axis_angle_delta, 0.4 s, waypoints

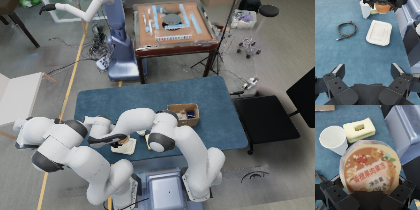R 289 234 133, -10 -54 -83, -98 20 -1, 77. L 348 547 197, 1 -71 -71, -100 -2 0, 85. Camera -101 -3 1233, 50 -3 -86, -11 -99 -3

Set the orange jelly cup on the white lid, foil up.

right position: 0.3 2.0 -5.2; rotation: -0.72 -0.52 -0.45 3.9; gripper: 7.7
left position: 0.0 0.0 0.0; rotation: -0.22 -0.98 -0.04 0.1; gripper: 8.5
